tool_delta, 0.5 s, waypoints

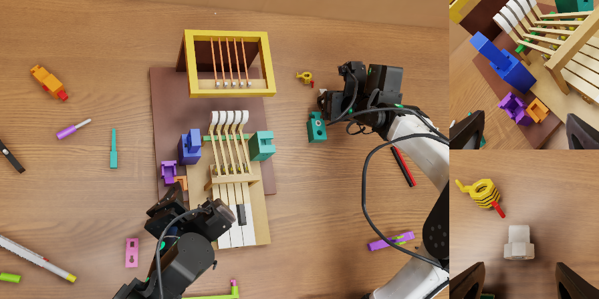R 457 814 388, -8 86 51, 99 1 14, 59. L 99 720 117, 24 53 81, 73 45 -51, 66. Camera 860, 22 93 28, 97 -23 0

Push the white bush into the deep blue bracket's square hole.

R498499523499499499501 L500499500500500500501
